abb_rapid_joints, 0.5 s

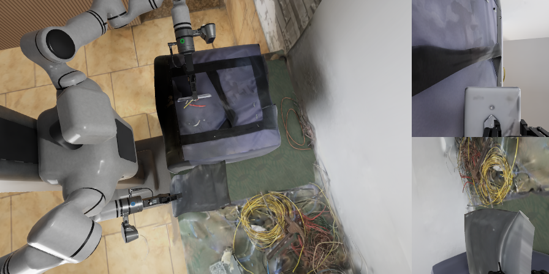R joints -67 94 -156 -113 -127 37 228, 172 -205 259, 89 -4 -45, -44 19 -88, 27. L joints -35 -80 89 63 61 98 -189, 326 106 423, -7 -90 -43, -2 -43 90, 32. Camera 286 -199 1104, 6 22 -97, 97 -25 0
T_ROB_R: MoveAbsJ [-66.9,94.3,-156.0,-112.8,-127.1,37.2,227.7], vmax, fine, tool0;
T_ROB_R: g_MoveTo 27.1;
T_ROB_L: MoveAbsJ [-35.2,-79.7,88.6,62.6,61.3,97.7,-188.6], vmax, fine, tool0;
T_ROB_L: g_MoveTo 31.7;

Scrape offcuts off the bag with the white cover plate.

T_ROB_R: g_MoveTo 0.0;
T_ROB_L: MoveAbsJ [-41.7,-96.3,97.4,84.2,74.1,73.5,-209.7], vmax, fine, tool0;
T_ROB_L: g_MoveTo 0.0;
